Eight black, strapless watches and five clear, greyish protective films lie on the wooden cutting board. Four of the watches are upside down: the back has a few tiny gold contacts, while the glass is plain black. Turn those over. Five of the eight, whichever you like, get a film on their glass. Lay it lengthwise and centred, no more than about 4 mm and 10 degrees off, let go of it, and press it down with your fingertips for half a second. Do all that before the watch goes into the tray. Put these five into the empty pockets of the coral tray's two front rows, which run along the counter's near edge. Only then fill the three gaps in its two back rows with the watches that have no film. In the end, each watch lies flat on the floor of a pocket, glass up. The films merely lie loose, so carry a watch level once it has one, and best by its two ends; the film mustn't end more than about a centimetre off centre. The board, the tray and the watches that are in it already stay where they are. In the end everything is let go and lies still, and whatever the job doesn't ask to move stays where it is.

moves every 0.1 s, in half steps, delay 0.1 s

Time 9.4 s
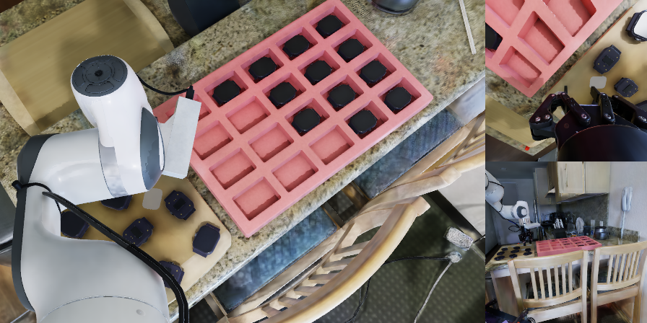C569 R459698323499600500484500401061e483595210

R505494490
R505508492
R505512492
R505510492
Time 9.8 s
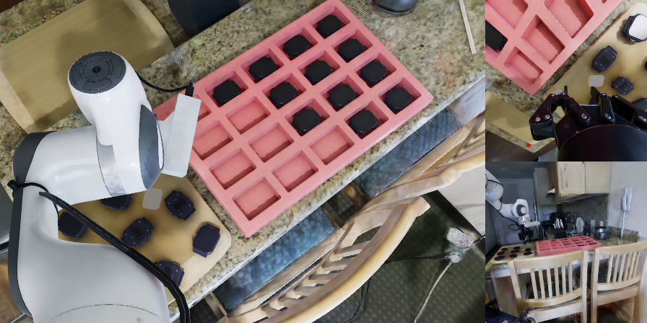C569 R459696323499600501484500401061e484595209

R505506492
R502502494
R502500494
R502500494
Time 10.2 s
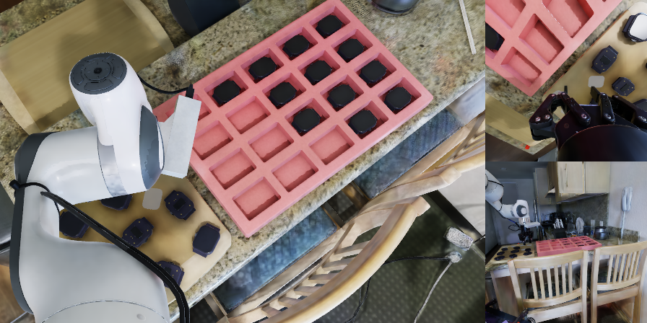C569 R459697322499600500484500401061e483595210

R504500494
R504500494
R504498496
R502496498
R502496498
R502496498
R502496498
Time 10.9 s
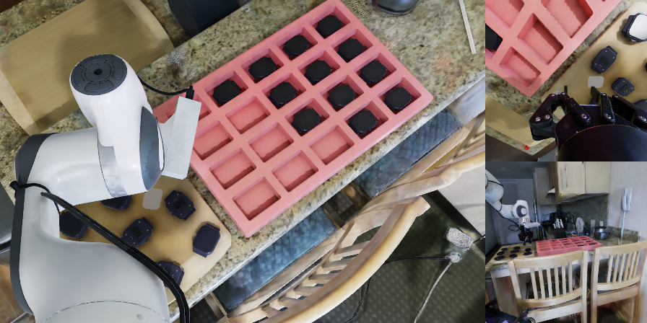C569 R459698322499600499484499401061e484595210

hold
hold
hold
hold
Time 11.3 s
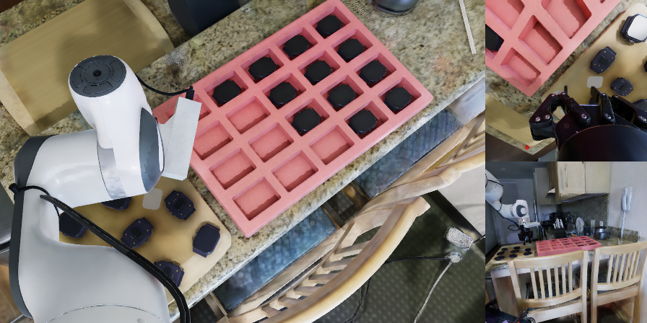C569 R459697321499600500484500401061e484594209

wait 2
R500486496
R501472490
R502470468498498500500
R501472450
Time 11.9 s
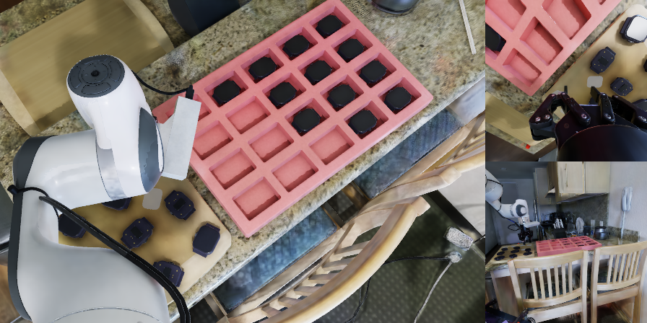C569 R459696321500600501484501401061e484594208

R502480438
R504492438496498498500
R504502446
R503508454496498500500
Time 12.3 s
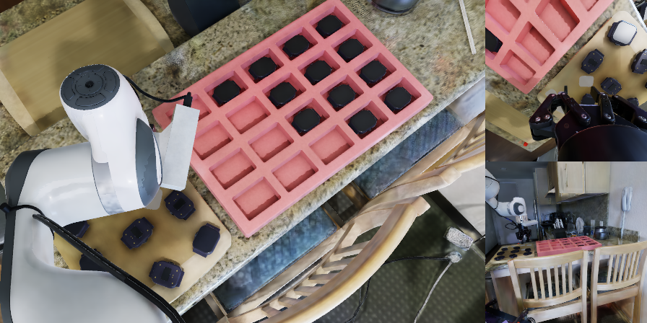C569 R459693315500600501485501401061e486591203

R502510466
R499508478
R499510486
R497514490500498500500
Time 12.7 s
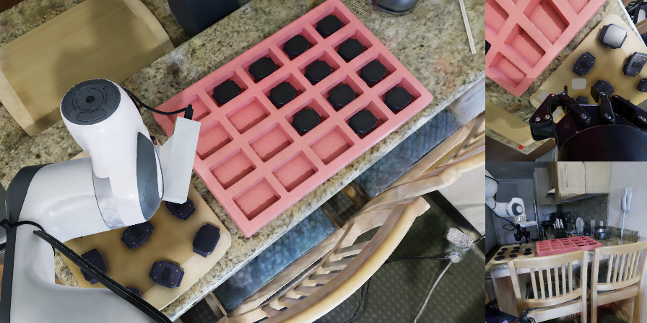C569 R460694310500600499486500401061e487590199

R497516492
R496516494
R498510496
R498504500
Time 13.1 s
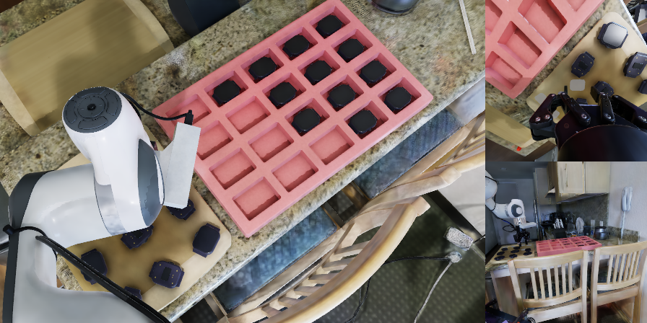C569 R460697309500600499486499401061e487590199

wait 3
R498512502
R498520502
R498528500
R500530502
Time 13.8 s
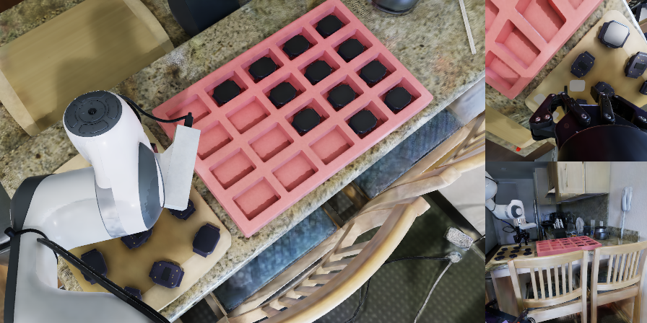C569 R460698308500600500486500401061e487590199

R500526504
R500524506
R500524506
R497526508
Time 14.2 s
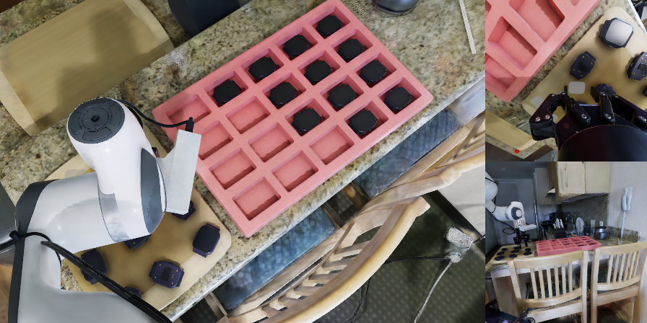C569 R460701308500600500486500401061e486590200

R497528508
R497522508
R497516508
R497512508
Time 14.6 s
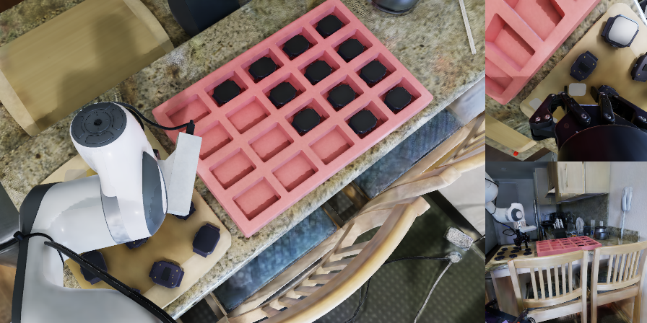C569 R460703308501600500486500401061e486590200

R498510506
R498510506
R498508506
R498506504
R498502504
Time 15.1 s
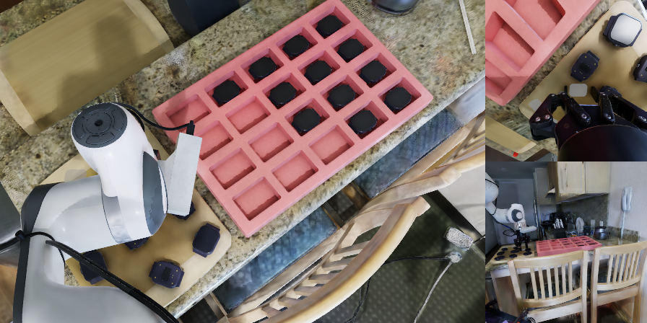C569 R460705308501600500486500401061e486591201

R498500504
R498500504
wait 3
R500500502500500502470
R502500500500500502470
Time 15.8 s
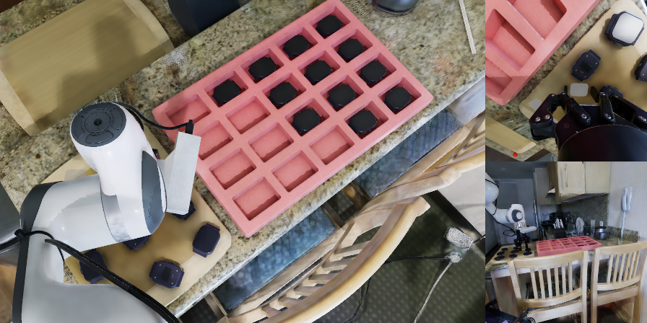C569 R459705309501600500486500401059e486591202

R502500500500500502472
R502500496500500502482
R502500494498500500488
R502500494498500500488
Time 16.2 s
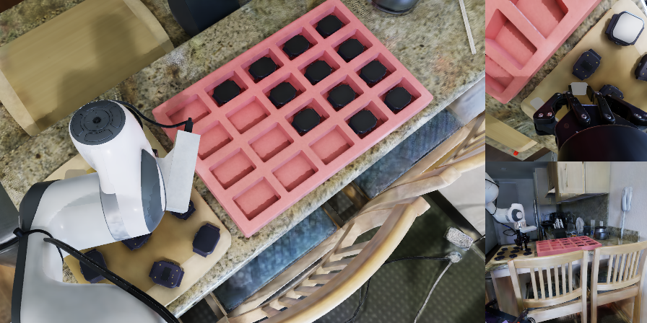C569 R459704309500600500487500401042e486591202

R502500494498500500488
R502500494
R502500494
R502500494
R502500494
R502480494498502500490
R504462494
R526442478500512500490
R547422463502520502490
R566430444504526502490
